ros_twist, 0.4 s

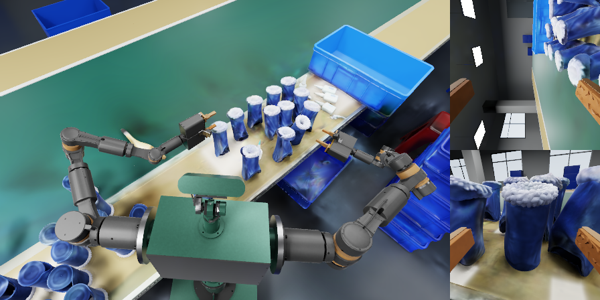R 578 -484 119, 52 85 0, 85 -52 -3, 72. L 493 42 289, 68 -73 -1, -1 0 -100, 72. Camera -195 -38 1101, 55 2 -83, 6 -100 2

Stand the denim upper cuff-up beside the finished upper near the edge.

finished: true
